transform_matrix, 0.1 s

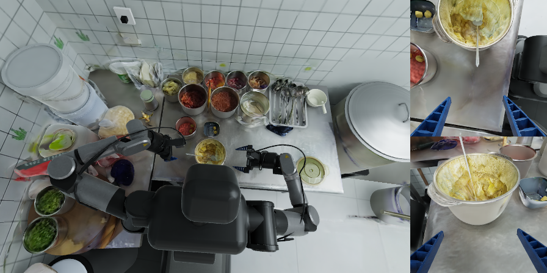R 306 -183 130, 12 86 -50, 99 -14 0, 101. L 286 159 249, 6 -41 -91, -98 -20 2, 69. Camera 34 -14 1207, 34 2 -94, 8 -100 1
right matrix: 0.070 0.991 0.118 0.306 0.498 -0.137 0.856 -0.183 0.864 -0.002 -0.503 0.130; gripper: 0.101
left matrix: 0.195 -0.979 0.063 0.286 -0.890 -0.204 -0.408 0.159 0.412 0.023 -0.911 0.249; gripper: 0.069

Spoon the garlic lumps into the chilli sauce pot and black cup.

done
